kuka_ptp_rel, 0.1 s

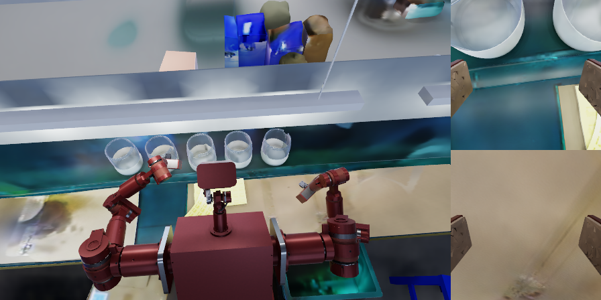R joints 159 -59 -87 -115 38 133 -25, 338 -427 104, 25 -1 -97, 59 -79 16, 74. L joints -8 79 -33 -99 -38 107 -56, 507 251 180, 45 -2 -89, -12 -99 -3, 74. Camera -180 -13 1280, 57 -2 -82, -6 -100 -2

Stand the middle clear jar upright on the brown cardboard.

L: PTP_REL {A1 -3.34, A2 0.59, A3 4.61, A4 2.07, A5 0.37, A6 -4.21, A7 -1.95}
